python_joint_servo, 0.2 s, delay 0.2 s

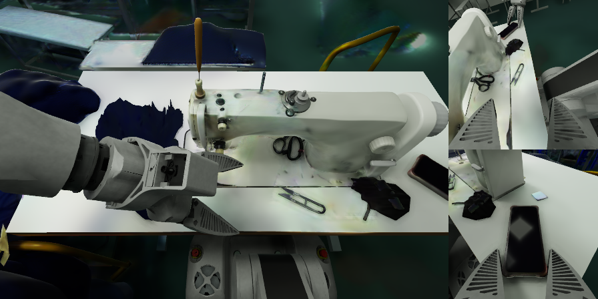R joints -83 -69 -23 -62 36 2 54, 477 -461 19, 45 46 -76, 71 -70 0, 96. L joints 70 69 32 -113 -15 10 -58, 437 127 139, 13 -64 -76, -97 7 -23, 109. Camera 304 145 531, 51 0 -86, 1 -100 0
right.servo_j([-1.455, -1.208, -0.404, -1.084, 0.629, 0.030, 0.934])
right.gripper.move(0.096)
left.servo_j([1.218, 1.199, 0.551, -1.966, -0.256, 0.170, -1.008])
left.gripper.move(0.109)

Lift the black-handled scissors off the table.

right.servo_j([-1.494, -1.248, -0.380, -1.130, 0.662, 0.011, 0.924])
right.gripper.move(0.100)
left.gripper.move(0.110)
